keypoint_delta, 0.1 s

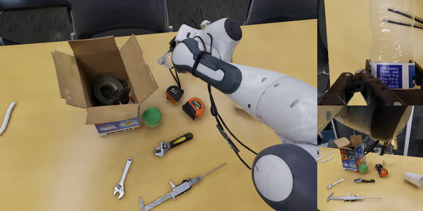R 50 732 596, -45 82 36, 30 51 -80, 63. Camera 866, 0 89 46, 100 0 0

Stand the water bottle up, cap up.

R498501512489504462449459521
